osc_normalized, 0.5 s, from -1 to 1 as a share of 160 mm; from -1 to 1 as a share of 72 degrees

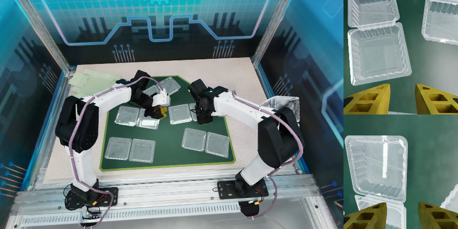R 313 -171 89, 32 -6 -95, -94 -11 -31, 31. L 334 2 97, -8 -70 -71, -99 11 1, 25. Camera -136 -6 824, 53 -3 -85, -6 -100 0

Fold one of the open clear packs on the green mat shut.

[0.000, 0.000, -0.004, -0.004, -0.004, -0.004, 0.35, 0.000, 0.000, 0.000, 0.000, 0.000, 0.000, 0.46]
